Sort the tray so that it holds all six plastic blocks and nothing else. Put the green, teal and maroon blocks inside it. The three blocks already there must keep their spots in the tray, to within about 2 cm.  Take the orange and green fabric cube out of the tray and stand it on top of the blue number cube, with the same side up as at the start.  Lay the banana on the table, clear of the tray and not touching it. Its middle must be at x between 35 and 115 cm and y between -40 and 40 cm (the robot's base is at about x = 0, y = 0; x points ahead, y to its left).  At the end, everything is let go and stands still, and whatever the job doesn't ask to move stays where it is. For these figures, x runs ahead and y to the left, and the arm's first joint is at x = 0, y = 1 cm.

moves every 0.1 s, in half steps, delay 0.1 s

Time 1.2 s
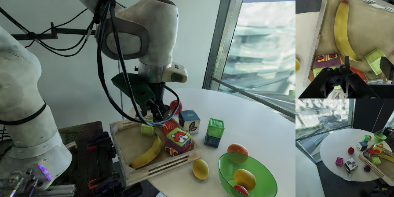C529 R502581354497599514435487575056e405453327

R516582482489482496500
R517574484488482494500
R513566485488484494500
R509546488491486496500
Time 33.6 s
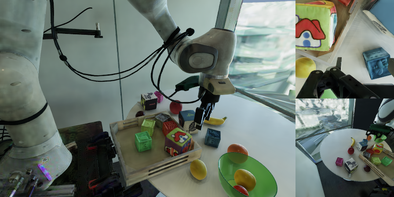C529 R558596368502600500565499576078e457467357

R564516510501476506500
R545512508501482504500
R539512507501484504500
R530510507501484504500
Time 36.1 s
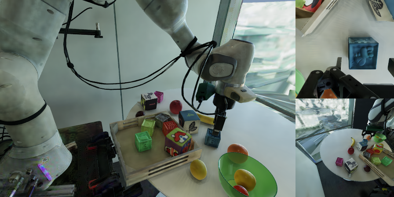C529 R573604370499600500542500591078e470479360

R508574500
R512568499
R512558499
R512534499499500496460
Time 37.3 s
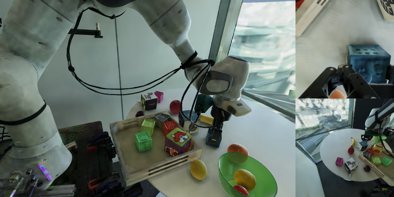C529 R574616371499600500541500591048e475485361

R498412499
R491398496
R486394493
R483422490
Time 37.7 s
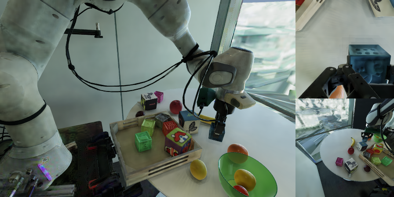C529 R576607372501600502541498591048e473482360

R481452488495498503490
R480478486493498504490
R478492487491498504490
R478496487491498504490
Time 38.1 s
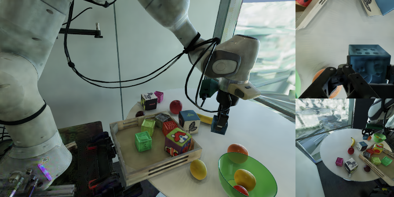C529 R576600372501600503542496591049e470478359

R480496486491498504490
R483494490492500502490
R488492493
R491492498
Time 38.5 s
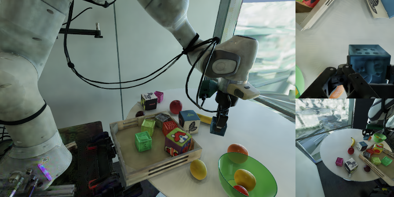C529 R575600371500600500540500592049e469478360

R494492499
R496496501
hold
hold
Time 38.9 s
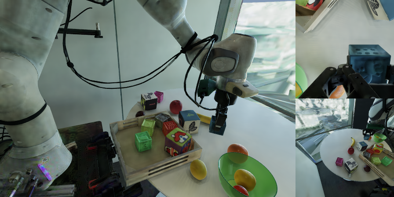C529 R573599371500600499541501591049e468477360

hold
R504502499
R504502501
R504502501
R504502501
R504502501
R504502501
R504502501
R504502501
R504502501
R504502501
R504502501
R486486493500508500490
R466472487500516500490
R430450473500522500490
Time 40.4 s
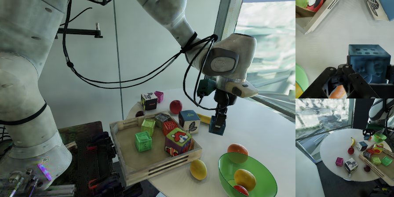C529 R573599370500600499543501590049e467476359

R395430465502526500490
R378428463502524500490
R373432464504522499490
R375444467504520499490
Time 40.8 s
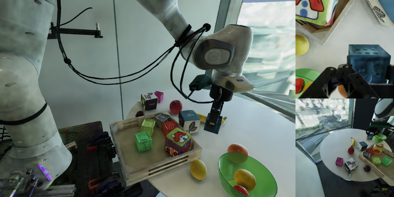C529 R564592366499600498553502585049e460469357

R400462476504514499490
R404472477503514497490
R404476475501514498490
R397478471501516498490
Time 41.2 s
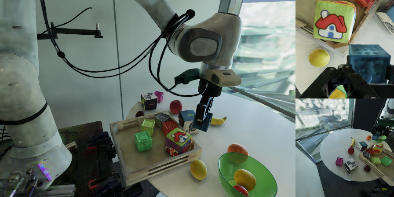C529 R551586361499600499560502580049e448461351

R415480479503512497490
R413482479503514497490
R408486476503516497490
R404490475503518497490
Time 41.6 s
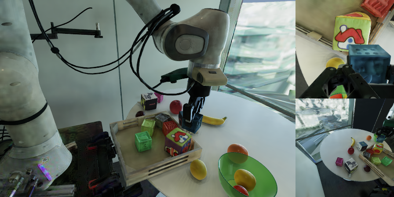C529 R539584357498600498566503575049e439457345

R397496473503518497490
R393498474505520497490
R404500475505518495490
R405506473505520495490
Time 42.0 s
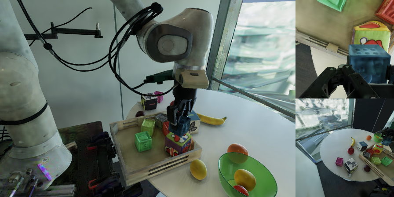C529 R526585353498600497572503569049e430454339

R405514471505522495490
R420512475505520495490
R422522475505520495490
R424532475503522495490
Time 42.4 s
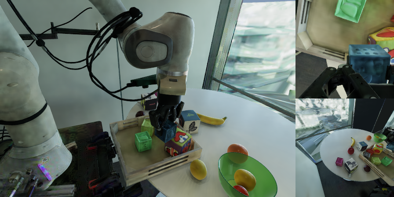C529 R514588349498600498579503562049e421453334

R442526481503518495490
R447536484503520497490
R451542485503522497490
R458554485501526498490
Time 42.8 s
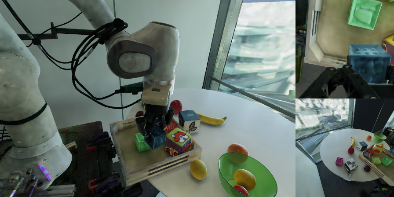C529 R506593346498600499584502554049e418452332

R463562484501528498490
R474566486500528498490
R483564488500526498490
R491548490500520500490
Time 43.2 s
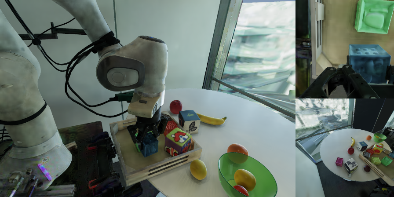C529 R500601345499600500590501544049e420453333

R496542493500514500490
R499538494502508500490
R500534498502506500490
R500532500
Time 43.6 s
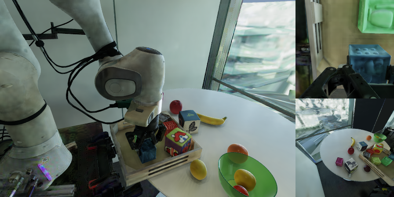C529 R499607343500600499592501538049e427453336

R500528502
R500526502
R502520501
R502520501
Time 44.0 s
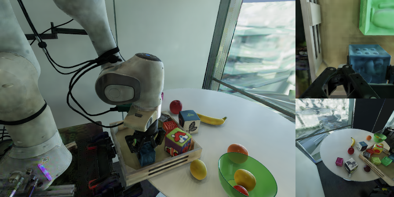C529 R499611343499600499593501537049e431454339

R504520501
R504516501
R504512499
R504506499
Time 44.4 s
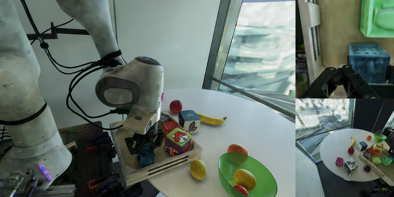C529 R499613343499600499593501536049e434455340

R506504501
R506502501
R506502501
R506502501502500500529
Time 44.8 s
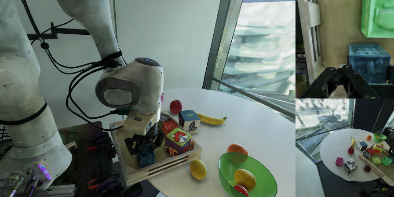C529 R499614343499600499593501537049e434455341

R504502501500500500529
R502500500500500500529
R500500500500500500522
R500500500500500500513
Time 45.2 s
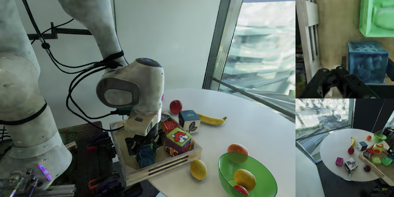C529 R499614344499600500593501537068e435455341

R500500500500500500505
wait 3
R496480499
R491460498
R496426501
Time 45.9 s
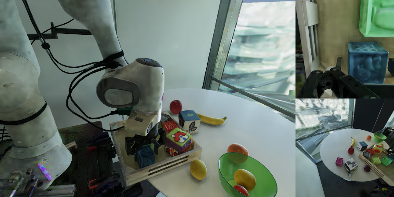C529 R500614344500600500593501538078e434455341

R501396504
R523388511502498500500
R542390515501492498500
R558414519500488498500
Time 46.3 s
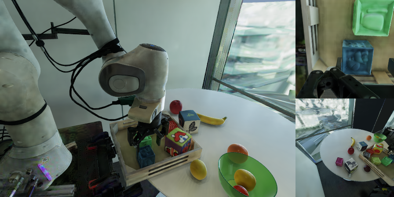C529 R502603346499600501592500540078e425453336

R569438521496484501500
R553464514495486503500
R554480518495486505500
R556488520497486505500
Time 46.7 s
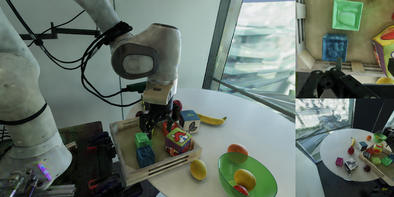C529 R512593350502600501589498546078e422453335

R561492523497484505510
R563494522497482505510
R560498521497482507507
R554502518497482507500
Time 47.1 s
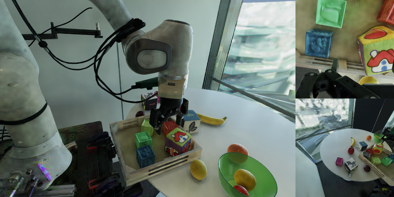C529 R521591355502600501584497553088e427453338

R537502510497486507500
R530506507495488505500
R526506504497488505500
R522504505497488505500
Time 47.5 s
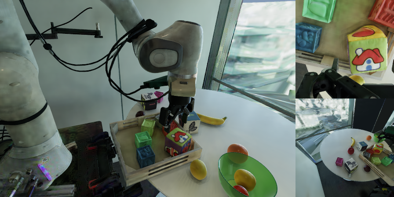C529 R528591358502600501580498560088e433455342

R519506504499490504500
R515508501499490504500
R513510501499488504500
R508508498499492504500
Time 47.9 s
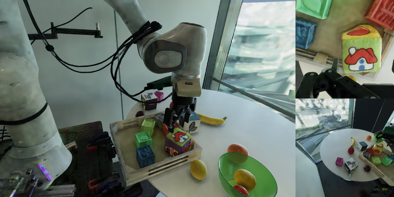C529 R531593359502600501576498565088e437456345

R506510499499494504500
R505512497499496504500
R503508495
R503504495
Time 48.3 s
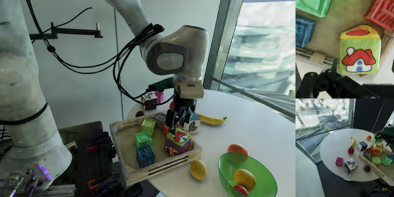C529 R532594360501600500574499567088e439456346

R501500494
R501498494
R499498494
R499498494
R499498494
R499498494
R499498494
